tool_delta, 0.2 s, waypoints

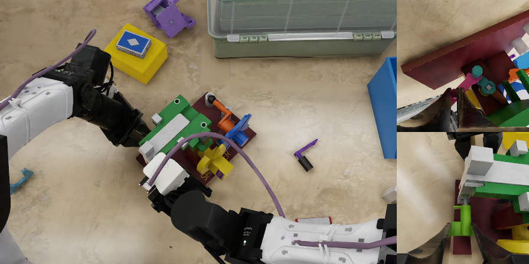R -66 762 207, -60 44 67, 68 -16 71, 26. L -105 789 302, 55 83 1, 63 -42 65, 11. Camera 849, -1 93 38, 100 1 0

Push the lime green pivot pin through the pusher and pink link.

R499500500500500500474 L500500500500500500498
